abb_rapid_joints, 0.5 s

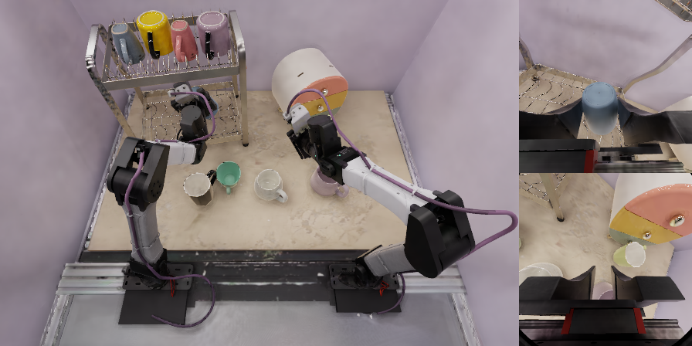R joints 28 84 56 -4 9 -17, 390 -133 167, 81 26 -53, 48 -81 33, 33. L joints -15 118 64 58 -28 -18, 567 220 178, 97 22 5, 19 -92 34, 64. Camera -114 10 858, 49 -1 -87, 0 -100 1
T_ROB_R: MoveAbsJ [28.4,84.2,56.0,-3.8,9.2,-16.8], vmax, fine, tool0;
T_ROB_R: g_MoveTo 32.9;
T_ROB_L: MoveAbsJ [-15.4,117.5,64.4,57.7,-28.3,-18.0], vmax, fine, tool0;
T_ROB_L: g_MoveTo 63.9;

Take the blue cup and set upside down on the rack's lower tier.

T_ROB_R: MoveAbsJ [17.5,93.8,69.5,-15.7,-2.6,-11.7], vmax, fine, tool0;
T_ROB_R: g_MoveTo 33.7;
T_ROB_L: MoveAbsJ [-11.6,129.9,84.3,47.3,-29.0,-6.7], vmax, fine, tool0;
T_ROB_L: g_MoveTo 22.5;
